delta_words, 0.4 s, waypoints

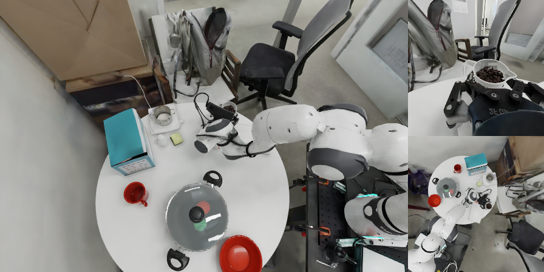R 142 849 590, 45 37 81, 88 -1 -48, 88. Camera 903, 1 89 46, 100 -1 0

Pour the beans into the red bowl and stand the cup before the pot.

R tipaway 0 close 44
